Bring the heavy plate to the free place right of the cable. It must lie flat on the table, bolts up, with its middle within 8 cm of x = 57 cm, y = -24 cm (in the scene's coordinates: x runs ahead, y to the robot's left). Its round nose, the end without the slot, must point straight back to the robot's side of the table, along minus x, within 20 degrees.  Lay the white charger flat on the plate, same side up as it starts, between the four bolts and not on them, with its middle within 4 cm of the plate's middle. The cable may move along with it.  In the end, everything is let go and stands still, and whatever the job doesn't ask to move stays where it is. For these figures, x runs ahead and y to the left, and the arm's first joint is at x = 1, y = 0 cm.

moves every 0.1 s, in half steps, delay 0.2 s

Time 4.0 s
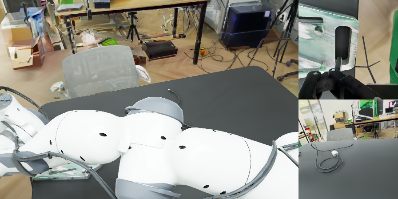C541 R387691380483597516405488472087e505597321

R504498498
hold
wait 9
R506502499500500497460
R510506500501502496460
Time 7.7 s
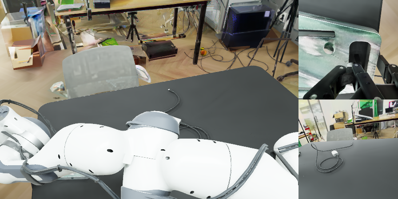C541 R393705381496599517403501475034e505612327

R496498499
hold
hold
hold
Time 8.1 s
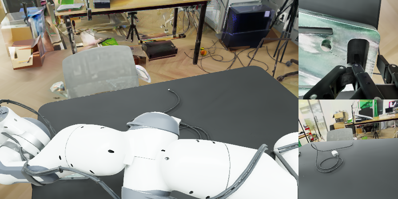C541 R392705382495598518403500475034e505613327

hold
hold
hold
hold
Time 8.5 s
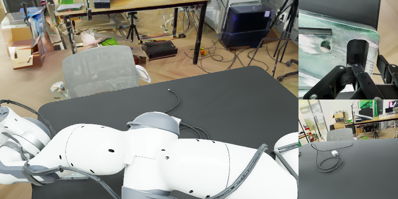C541 R392705382495598518403500475034e505613327

R501498498501500498465
R501498498501500498465
R501498498498500499469
R501498498498500499479
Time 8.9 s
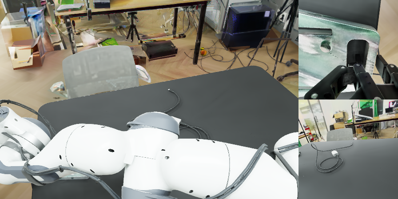C541 R392705382495598518403500474025e505613327

R504500498498500499484
R504500498498500499484
R504500498498500499484
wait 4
R501492498499500502490
R501486498498500503490
R502468497496500512490
R504450498494500518490
R510424497492500527490
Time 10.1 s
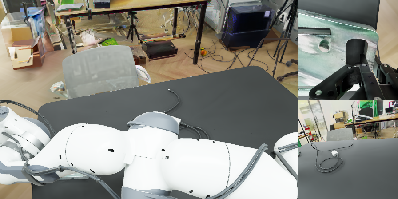C541 R392705382495598518403499475015e505612327

R514400495490498536490
R525370497489496544490
R535350497487496550490
R554342496486496555490
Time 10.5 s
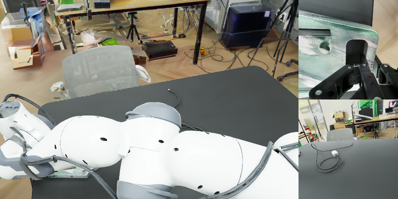C541 R391699383484598514404487477015e505600324

R572342498487496556490
R584344502489496557490
R574378502494498541490
R581380506495500539490
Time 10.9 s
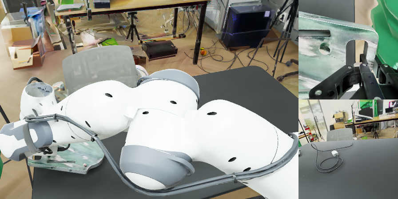C541 R394682384459591506411461479015e511577323

R583388513495502539490
R590386521496502545490
R596388526494504544490
R599394528494504541490
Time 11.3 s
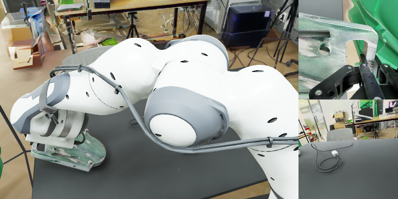C541 R401669384440580500422441480015e523561330

R601404529495504539490
R601412527495502539490
R602418528495502539490
R605422530495504539490
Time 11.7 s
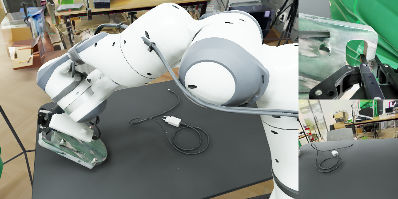C541 R411656386424565497436425484015e536550336

R610428531494504541490
R611432532494504541490
R614438535492506540490
R616444536492506540490
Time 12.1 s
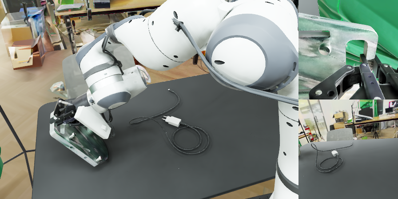C541 R423648389413548493453413488015e546543337

R616444536492508540490
R613444536494508538490
R607424534493508535490
R600402534493510535490
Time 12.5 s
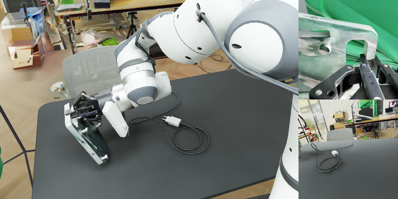C541 R436642392405530490471405493015e555539337

R585364530494510531490
R559370522499508524490
R544328518501506526490
R526340515500504523490
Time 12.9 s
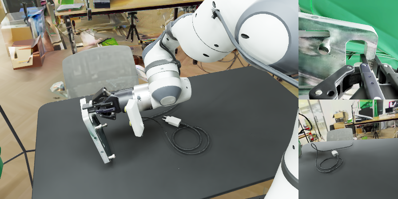C541 R449638395402519491482402498015e560537337

R519358512500502520490
R516344512499502517490
R517324513498504516490
R515340517499504514490
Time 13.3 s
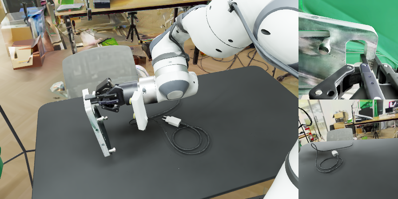C541 R451628396401514491486401497015e565534332

R515360517499504514490
R515374517500506513490
R515382519500506510490
R514396521498506509490
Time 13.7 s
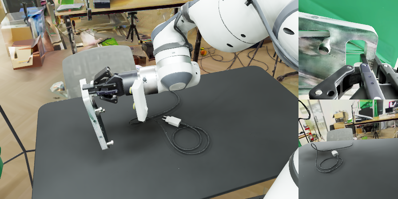C541 R451617395401512490488401497015e568532327

R513402523498506509490
R512410524500508510490
R510414523500508510490
R510418523500508510490
